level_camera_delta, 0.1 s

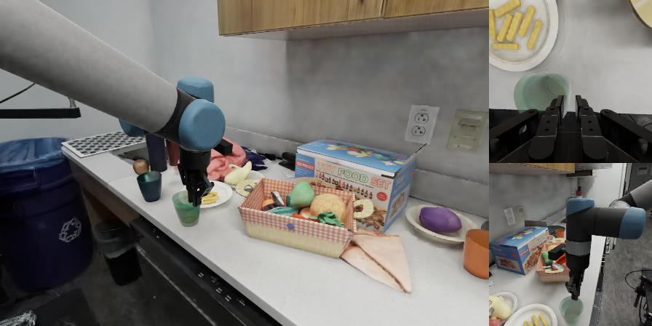R -137 335 595, -12 98 13, 68 18 -71, 16. Camera 431, -1 37 93, 100 2 0

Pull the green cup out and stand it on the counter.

R501497500500500500534
